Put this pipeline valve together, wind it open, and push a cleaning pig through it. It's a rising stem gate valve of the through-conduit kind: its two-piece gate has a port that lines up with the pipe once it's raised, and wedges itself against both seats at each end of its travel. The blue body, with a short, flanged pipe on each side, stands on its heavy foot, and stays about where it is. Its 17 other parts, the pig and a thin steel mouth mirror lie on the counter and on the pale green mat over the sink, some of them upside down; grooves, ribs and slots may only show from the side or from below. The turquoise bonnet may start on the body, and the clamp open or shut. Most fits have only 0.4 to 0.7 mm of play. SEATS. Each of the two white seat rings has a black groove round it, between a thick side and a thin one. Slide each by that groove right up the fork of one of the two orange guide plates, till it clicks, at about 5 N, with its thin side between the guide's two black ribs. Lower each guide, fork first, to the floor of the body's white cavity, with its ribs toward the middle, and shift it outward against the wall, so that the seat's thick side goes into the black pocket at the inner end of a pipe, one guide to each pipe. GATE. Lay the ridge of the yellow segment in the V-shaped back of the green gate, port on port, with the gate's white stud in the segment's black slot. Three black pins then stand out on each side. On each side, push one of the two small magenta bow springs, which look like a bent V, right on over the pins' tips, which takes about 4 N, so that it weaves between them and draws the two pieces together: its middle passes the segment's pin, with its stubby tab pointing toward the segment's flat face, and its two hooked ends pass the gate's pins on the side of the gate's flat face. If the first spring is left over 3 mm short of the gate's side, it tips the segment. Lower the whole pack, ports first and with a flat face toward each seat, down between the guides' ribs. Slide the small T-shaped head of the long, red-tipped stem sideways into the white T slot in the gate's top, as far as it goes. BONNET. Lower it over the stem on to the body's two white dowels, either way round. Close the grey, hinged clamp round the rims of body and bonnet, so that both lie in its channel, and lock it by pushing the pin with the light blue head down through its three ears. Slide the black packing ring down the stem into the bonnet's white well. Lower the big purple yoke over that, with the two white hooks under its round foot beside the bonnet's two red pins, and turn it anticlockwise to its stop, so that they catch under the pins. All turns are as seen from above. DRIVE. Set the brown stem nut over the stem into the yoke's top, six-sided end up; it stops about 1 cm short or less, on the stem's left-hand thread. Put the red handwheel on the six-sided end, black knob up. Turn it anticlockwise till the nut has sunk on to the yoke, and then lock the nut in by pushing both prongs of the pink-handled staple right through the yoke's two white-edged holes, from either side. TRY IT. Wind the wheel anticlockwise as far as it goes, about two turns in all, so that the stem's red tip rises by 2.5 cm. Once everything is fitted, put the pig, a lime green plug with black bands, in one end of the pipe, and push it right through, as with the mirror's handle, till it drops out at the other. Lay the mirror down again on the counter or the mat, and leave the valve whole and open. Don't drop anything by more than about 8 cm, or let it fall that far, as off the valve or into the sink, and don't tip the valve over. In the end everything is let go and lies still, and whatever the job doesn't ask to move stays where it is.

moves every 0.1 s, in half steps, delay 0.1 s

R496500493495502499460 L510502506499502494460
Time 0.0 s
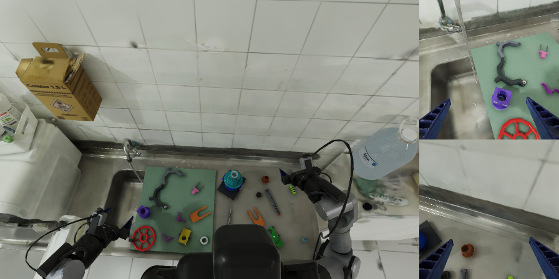C561 R587743350476558578596503527104e616744255 L405740301528556578594500466104e408703186

R492500486489504497460 L520506511500502488460
R488496484486502496460 L525506516501502486460
R489496481486502496460e538448506 L525506516501504486460
R490496483486504496462e543438498 L525506516499504487461
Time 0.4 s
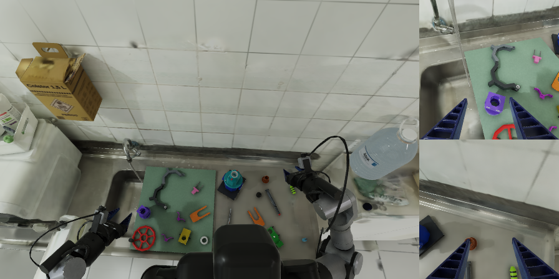C561 R585742347479565573597505524042e619739258 L410742303535553578593492464043e407704188

R495502487491502496478 L516504512499502491477
R490500487492500498493 L516502512499502491492e492518509
R489500481487502498500e524452502 L521502513500502488500e491518512
R489496481489502497500e531438501 L527502515500504488500
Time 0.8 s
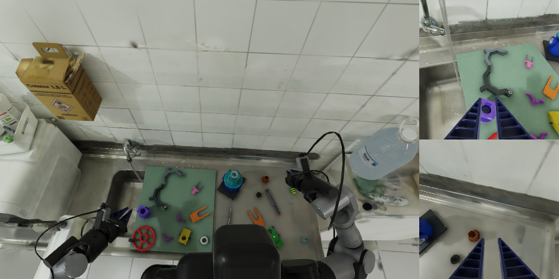C561 R584742343481571568598505521021e624730259 L414742306540550577591485463020e404706190

R491498480488502495500 L527504515499504487500
R488500479487502498500 L527504515499504487500
R490498483489502497500e516446504 L523504512498504489500
R490498483489504497500e520434498 L523502512498504489500
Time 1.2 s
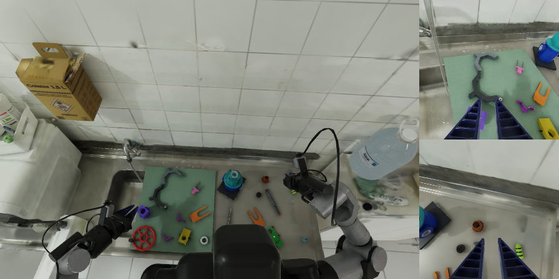C561 R581742339484577562598505519021e628720260 L419743308547547575589476460020e402708193

R492498482489504497500 L525500511498504489500
R489500481489502497500 L527500510498504489500
R491500480489502497500e507448505 L528500512498506489500
R491498480487504498500e508438502 L528500512497506490500
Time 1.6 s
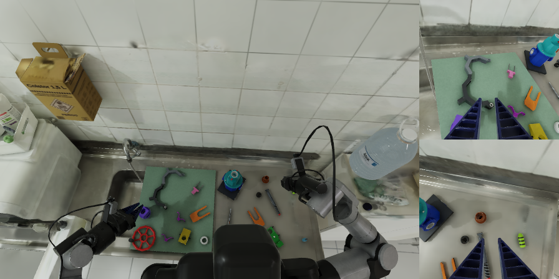C561 R579741335487582556599505516021e630711262 L425743310553544573585469457020e400708196

R494498481487504498500 L528500512497504490500
R493498488492502498500 L519500510498504492500
R495498487492502498500e499460503 L523500508498504492500
R493498483489502497500e501454502 L524498509498504492500
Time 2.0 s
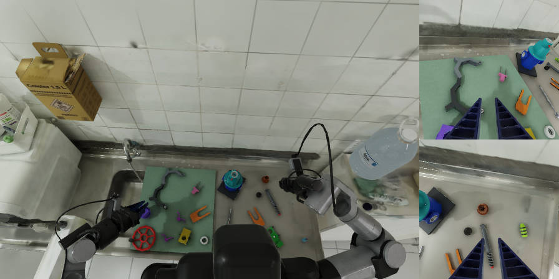C561 R578741332489586550599505514021e630703263 L429743312557542570582463456020e398709199

R493498483491504496500 L530498508498506492500
R490498483490504499500 L530498508498506492500
R489498481490502499500 L530498508497506490500
R490498483490502499500e493468508 L530498508497506490500
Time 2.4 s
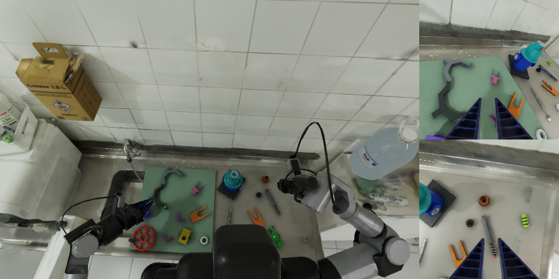C561 R576740328492589544599504510021e629697265 L435743314563540567577457453020e396709203

R490498483489502497500e494464506 L526498508498506492500
R494498485491504496500 L526498508496506493500
R493500483490502499500 L527498507496506493500
R491498484490502499500 L529498506496506493500
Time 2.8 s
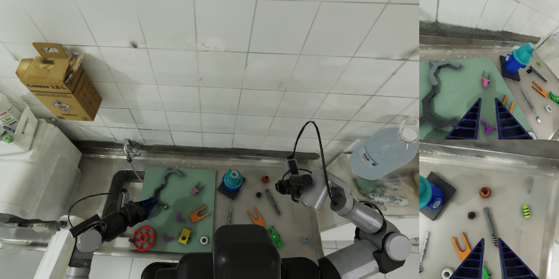C561 R574740325494592538600503509021e628692268 L441743315568538563573452451020e394709207

R491498484490504499500e491476512 L529496506496506493500
R490498483490502499500e492470507 L529496506496508493500
R496498484489504497500 L530496504496508493500
R494498485489504497500 L528498505496506493500
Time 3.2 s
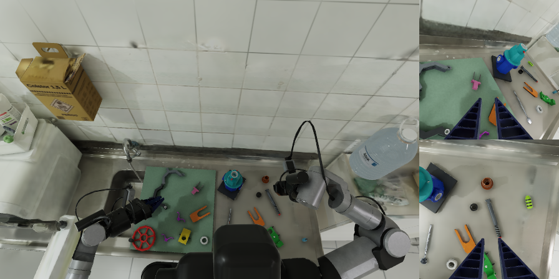C561 R573740321496595531600502506021e626689270 L447742316573536558568447449020e392708211

R492498491493500500500e494480506 L521498504497504495500
R494498490493500500500e496474500 L521498504498504497500
R497498488492504498500 L525496504495506496500
R493500488489504497500 L531496501495508496500
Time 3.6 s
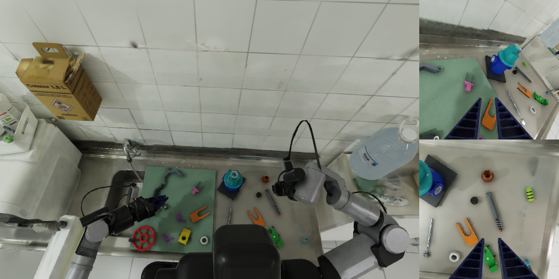C561 R572739319497597525600502504021e624687273 L452742317576535555564443448020e390708215

R492500486489502497500 L531496501495508496500
R492498486490502499500e490478506 L531496501495506496500
R493498488490502499500e492472502 L529496502495506496500
R496498489492504498500 L531496501494508494500
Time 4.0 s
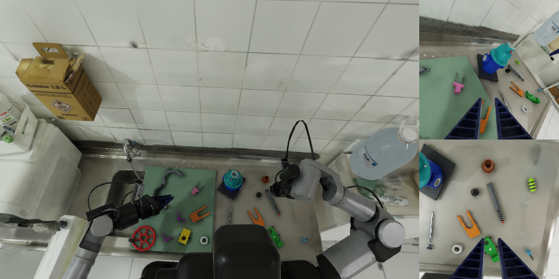C561 R570739317499598518600501502021e622685275 L458741317579535550560439447020e389706220

R495500491493502500500 L522496501495506496500
R498500497 L520498502496506498500
Re499480494 L524496502495506499500
Re499476491 L528496500495506499500
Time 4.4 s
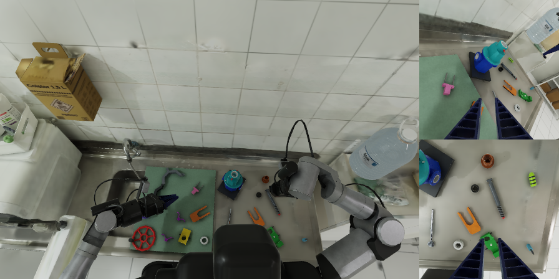C561 R569739315499599515600501501021e621684276 L463740317582535545556436447020e388705225

L530496496495508499500
L530496496495508499500
L530496499495508499500
L531496498494508497500
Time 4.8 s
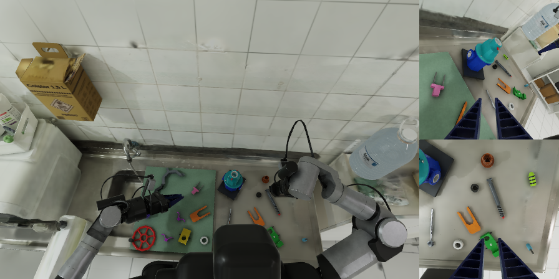C561 R569739315500599515600500501021e621681275 L469740316585535539552433447020e387702230

Re499478491 L521498500496506498500
Re498476489 L520498498496504500500
L524498498494506501500
L529496495494508501500
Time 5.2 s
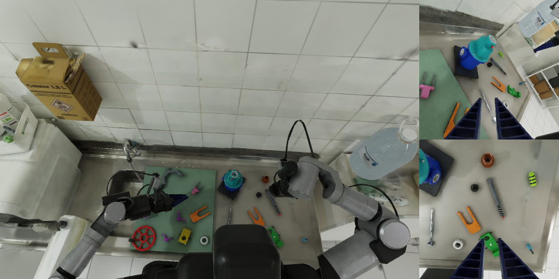C561 R569739315499599515600500501021e621679274 L474739316587536533549431447020e386699235

L528498496494508501500
L529498495494508501500
L529498495494508501500
L528498496492508502500
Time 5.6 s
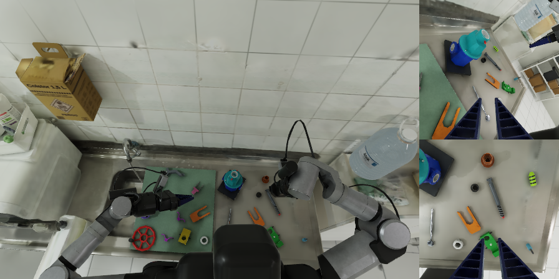C561 R569739315499599515600500501021e621679274 L480739315589538527546428448020e387695242

Re499484494 L515498498497506502500
Re498482492 L515498498498504504500
L524500493493506504500
L529500490491508505500
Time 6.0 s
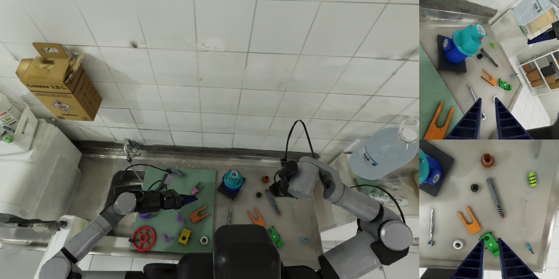C561 R569739315499599515600500501021e621677273 L484739314589541521546427450020e388692247

L527498491492508507500
L528496493494508506500
L530496492493508504500
L529500490492508507500
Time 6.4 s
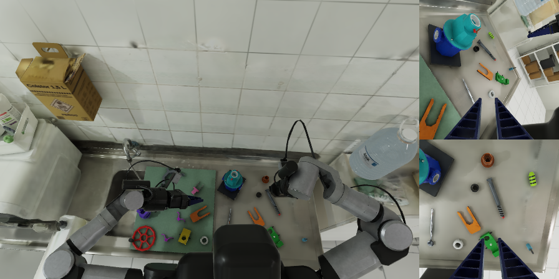C561 R569739315499599515600500501021e621677273 L490739312588546514547426452020e389694253

L527502491493508511500
L526502490491508512500
Re497488495 L526500490491508512500
Re497486495 L518500495495504507500
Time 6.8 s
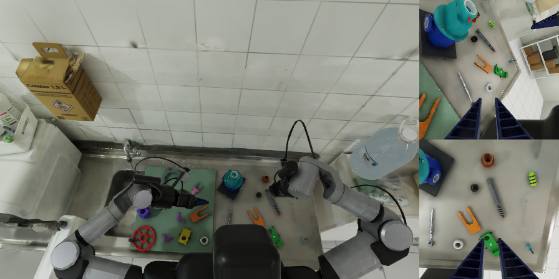C561 R569739315499599515600501501021e621676273 L495740309584555505551426455020e391697261

L516504496493502516500
L520512491487502526500
L518502492494504517500
L506504499496500521500
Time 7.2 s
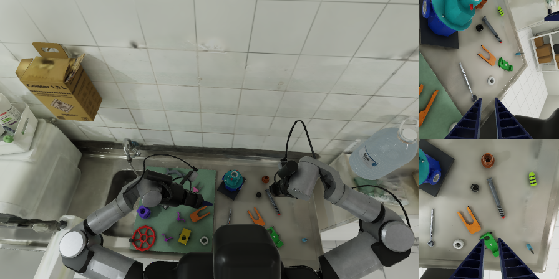C561 R569739315499599515600500501021e621675272 L498741308576565500559431459020e395698270

L498510501492494530500
L494504506493492532500
L485504511496488533500
L479500516498486529500
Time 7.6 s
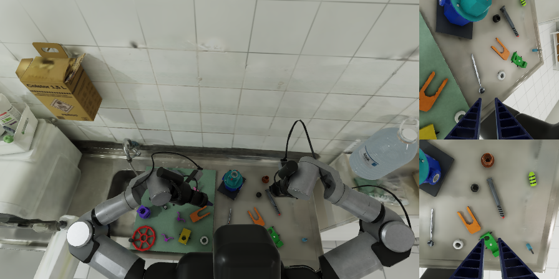C561 R569739315499599515600500501021e621675272 L496744309559581501577444468020e400695277

L479498516501486525500
L481498515502488520500
Re498488497 L482496513502488515500
Re498488497 L478494515502486515500
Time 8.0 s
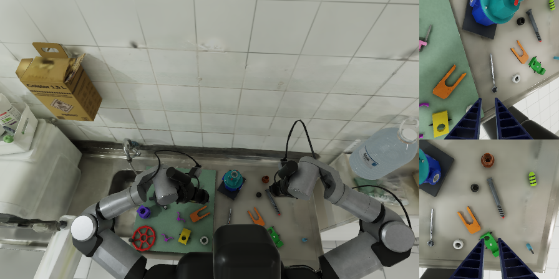C561 R569739315499599515600501501021e621675272 L492743312546589506587457476020e403691281

L477492516503486514500
L482494513502490511500
L483494510503490510500
L483492510503488510500
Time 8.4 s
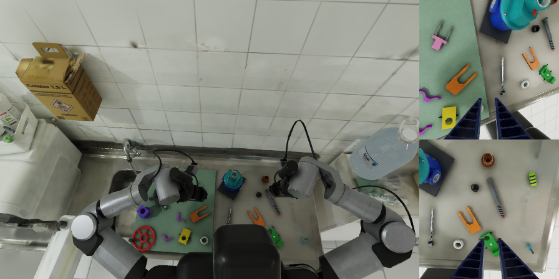C561 R569739315499599515600500501021e621674271 L487742314537592511592465484020e404689282

L482492508502490508500
L483494510503492505500
L484494512503492505500
L486494508501492506500
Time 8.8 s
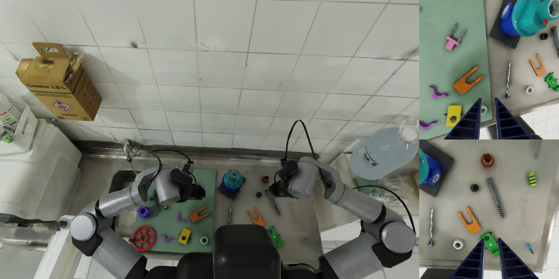C561 R569739315499599515600500501021e621674271 L484741316532594515595470489020e405687282

L490494506501494506500
L492496507502496503500
L492496507502494503500
L490494506502494503500
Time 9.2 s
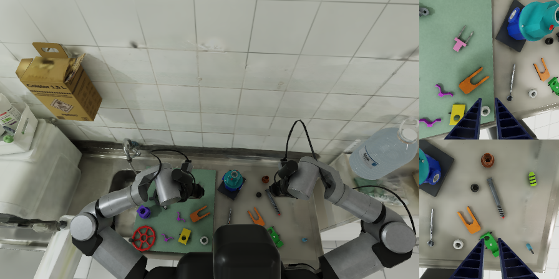C561 R569739315499599515600500501021e621674271 L482740317528595517596473493020e405686282

L491494505502496503500
L491496505501496502500
Re496490498 L494496506503496501500
Re496488498 L491496505501494502500
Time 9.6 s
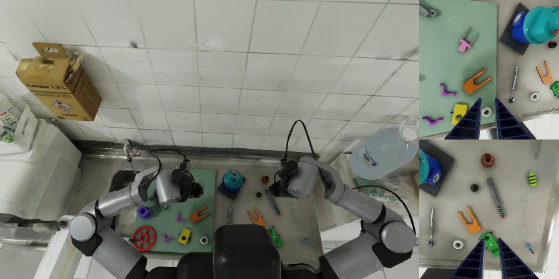C561 R569739315499599515600501501021e620673271 L480740318526595519597475496020e405686282

L493496504
L493494504502496503500
L493494504
L495496503503498501500
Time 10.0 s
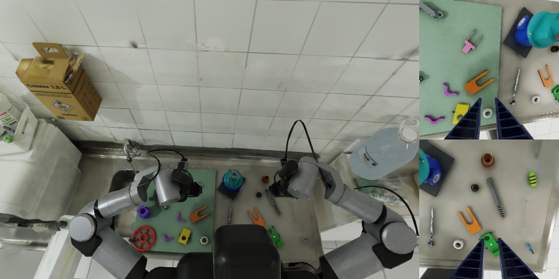C561 R569739315499599515600500501021e620672271 L479739318523595520597477498020e405685281

L495496503501496502500
L493496504
L496496505501496502500
L493496504
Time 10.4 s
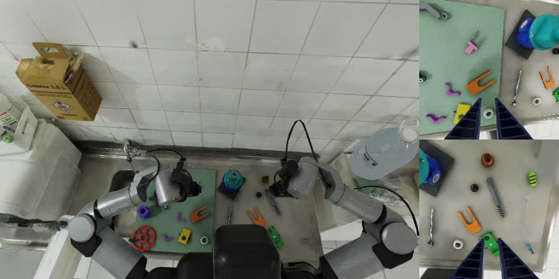C561 R569739315499599515600500501021e620672271 L478738319522595521597478501020e405685281

L497498502
hold
hold
hold
R488502507497514506534
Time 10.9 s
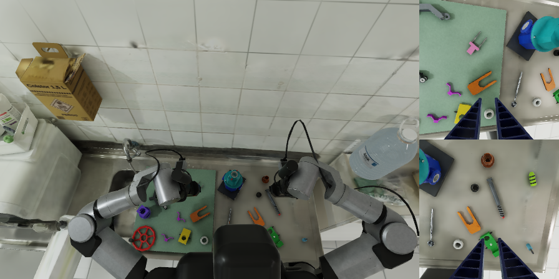C561 R569739315499599515600500501021e620672271 L477738319521595521598478501020e405684281

R475504517494528513534
R470504524492534514521
R469504527492534514500
R468502528490532515500
